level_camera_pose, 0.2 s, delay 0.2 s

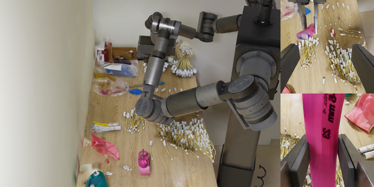R 50 1078 1696, -12 60 -79, -99 3 17, 22. L 80 937 1605, 7 82 57, 99 0 -13, 47. Camera 1361, 0 58 82, 100 0 0
R512769674488560421401503517022 L520734651507582557599500487047

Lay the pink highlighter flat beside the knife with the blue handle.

R502791699479579442415515551011 L520734651507582557599500487048
